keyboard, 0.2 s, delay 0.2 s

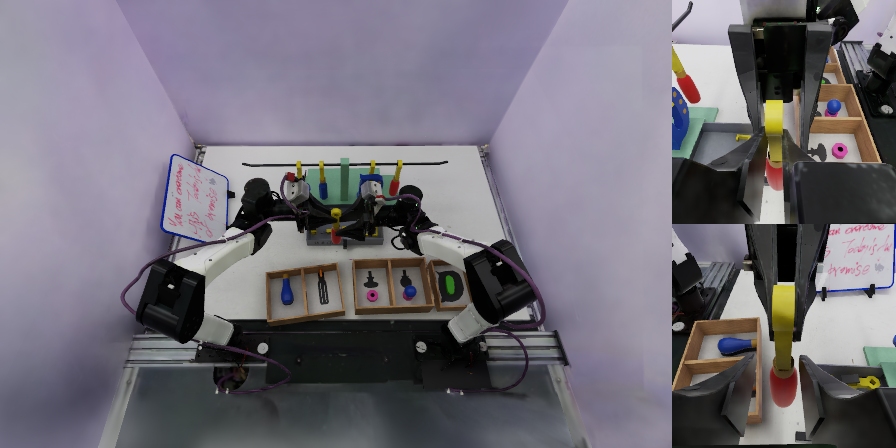R 1 734 439, -100 1 -5, -5 3 100, 37. L -15 698 444, 100 1 2, 2 -1 -100, 12. Camera 950, -1 86 52, 100 1 0

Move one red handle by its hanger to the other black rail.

R> f1 x1 L> x12
